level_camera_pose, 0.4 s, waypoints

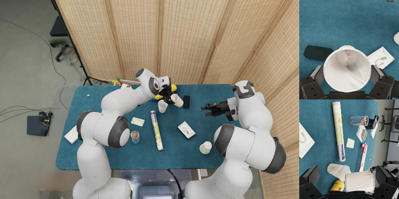R 334 986 552, -84 54 4, -54 -84 -2, 85. L 148 1002 672, 65 76 -3, 0 -4 -100, 71. Camera 1249, -1 83 55, 100 1 0
R583747388416554504446416498085 L537751418565576497500496400071

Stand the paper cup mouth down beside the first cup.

R586750397402520505480402500085 L543750408588547497498498400071
